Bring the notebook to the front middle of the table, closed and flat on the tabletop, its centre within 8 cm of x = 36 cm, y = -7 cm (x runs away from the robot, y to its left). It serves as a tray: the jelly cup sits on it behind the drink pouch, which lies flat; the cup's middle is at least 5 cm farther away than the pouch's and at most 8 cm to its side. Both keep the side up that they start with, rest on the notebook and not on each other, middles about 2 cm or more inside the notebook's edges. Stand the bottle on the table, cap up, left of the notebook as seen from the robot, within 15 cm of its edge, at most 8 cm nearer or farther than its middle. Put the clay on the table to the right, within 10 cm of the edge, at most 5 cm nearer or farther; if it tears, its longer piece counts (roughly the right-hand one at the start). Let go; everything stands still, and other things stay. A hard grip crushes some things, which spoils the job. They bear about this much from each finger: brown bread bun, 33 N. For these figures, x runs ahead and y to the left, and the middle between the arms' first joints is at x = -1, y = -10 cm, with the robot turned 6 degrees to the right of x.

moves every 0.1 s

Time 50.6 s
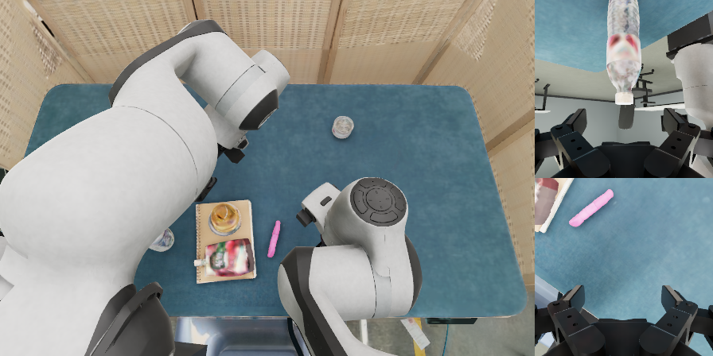C567 R534676281500600499577500563085e545544187 L445649304431545443563499423085e456560246

done
